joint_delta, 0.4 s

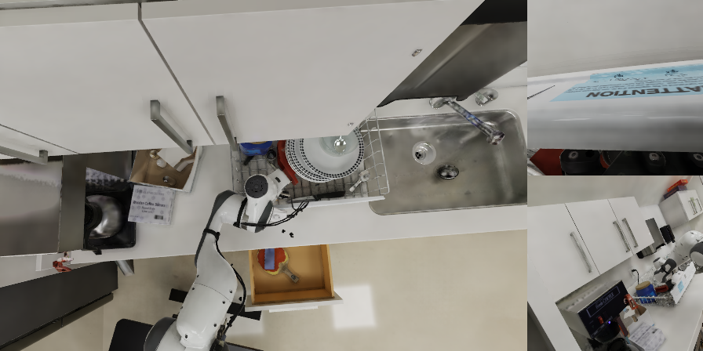R joints -9 70 -7 -49 -5 125 -17, 784 -209 24, 4 -19 -98, -11 98 -19, 40. Camera 670 -182 1167, 16 3 -99, 19 -98 1

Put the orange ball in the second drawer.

R504449500464499484498499
